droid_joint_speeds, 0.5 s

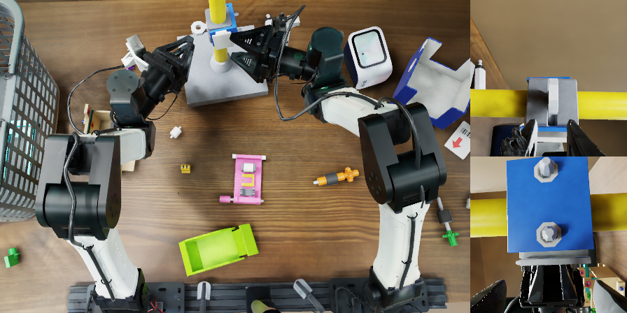R joints 16 128 76 49 -55 89, 496 30 182, 35 94 -3, -4 -2 -100, 64. L joints -3 117 51 64 32 -90, 508 132 179, 82 -57 -1, 1 0 100, 21. Camera 44 41 903, 29 0 -96, -2 -100 0

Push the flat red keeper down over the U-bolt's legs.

[-0.11, -0.22, -0.09, -0.41, 0.19, -0.46, 0.37, 0.00, 0.00, 0.00, 0.00, 0.01, 0.00, 0.79]
